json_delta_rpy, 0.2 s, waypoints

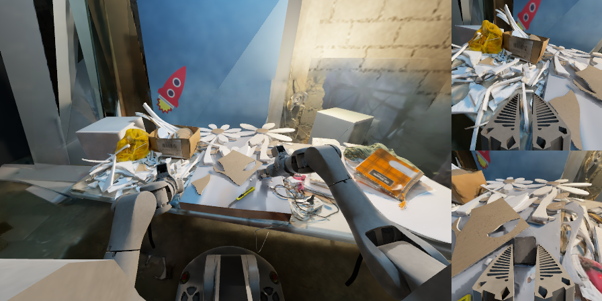R 438 -193 69, 69 16 -70, 24 -97 1, 59. L 345 266 79, 81 14 -57, 25 -96 12, 32. Base. Camera -236 26 601, 86 0 -51, 0 -100 0

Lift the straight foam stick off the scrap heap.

{"right": {"position": {"x": -10.1, "y": -3.3, "z": 11.3}, "rotation": {"roll": -0.2, "pitch": 0.0, "yaw": -0.1}, "grip": 0.41}, "left": {"position": {"x": 7.4, "y": 2.4, "z": -17.0}, "grip": 0.28}, "base": {"forward": -0.2, "left": 0.3, "turn_left": 0.0}}
